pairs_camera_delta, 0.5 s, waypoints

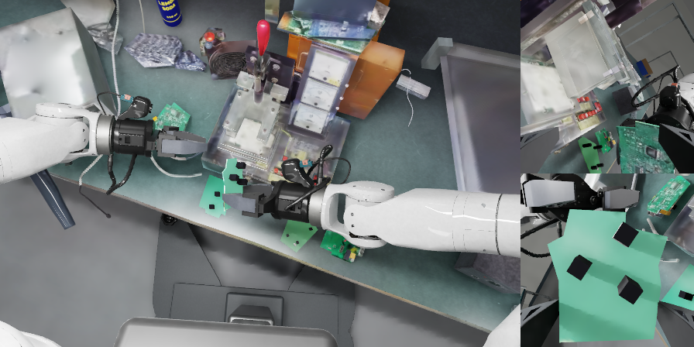R -46 45 739, -91 -11 40, 41 -15 90, 73. L -119 -60 752, 98 7 20, 18 24 -95, 89. Camera 884, 0 -29 -96

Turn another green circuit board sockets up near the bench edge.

R: position x=+16 y=+44 z=+50 rotation rx=-10.2 ry=+28.9 rz=-2.4 grip=-13 | L: position x=-50 y=-35 z=+69 rotation rx=-2.8 ry=-32.2 rz=+4.8 grip=+1
